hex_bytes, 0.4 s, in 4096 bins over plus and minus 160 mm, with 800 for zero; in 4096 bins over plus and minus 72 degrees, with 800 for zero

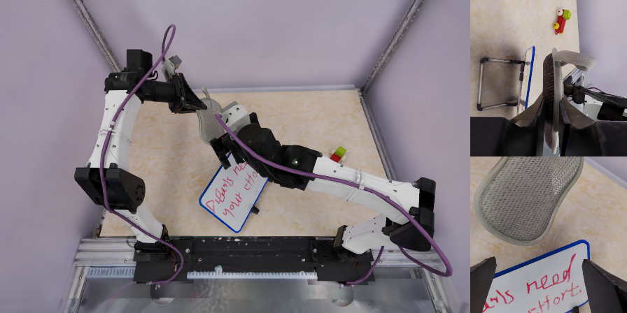R -31 560 368, -51 38 77, 80 -10 59, 88. L -127 536 485, 80 50 32, 57 -81 -15, 11. Camera 861, -4 87 49, 100 4 0

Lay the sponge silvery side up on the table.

808801A8381A801B160007E48B48088107E7BA3FFF
